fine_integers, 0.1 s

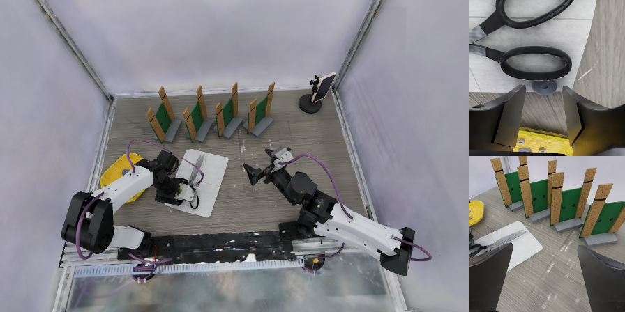R 208 -137 242, 86 50 1, 50 -86 0, 87. L 192 204 26, -9 -22 -97, -93 37 0, 49. Camera -154 -35 977, 46 -3 -89, -11 -99 -2
20813,-13669,24160,-19119,-5158,-19316,8700,19152,20433,2575,16571,-24303,1929,4935

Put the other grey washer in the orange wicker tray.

20819,-13668,24180,-19108,-5150,-19325,8700,19092,20379,1834,16622,-24295,1977,4842
